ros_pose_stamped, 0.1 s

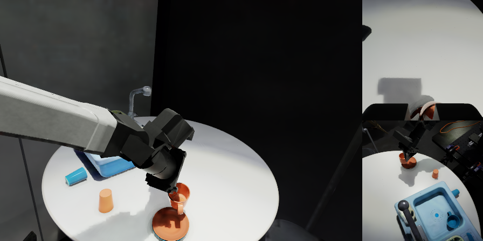R 514 -183 87, 72 2 -70, 12 -99 9, 4. Camera 193 -361 431, 82 44 -36, 52 -85 13
pose: {position: {x: 0.5142, y: -0.1828, z: 0.0874}, orientation: {x: 0.918, y: 0.072, z: 0.389, w: 0.019}}
gripper: {position: 0.0041}

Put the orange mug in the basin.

pose: {position: {x: 0.5124, y: -0.1832, z: 0.0910}, orientation: {x: 0.918, y: 0.075, z: 0.389, w: 0.023}}
gripper: {position: 0.0000}
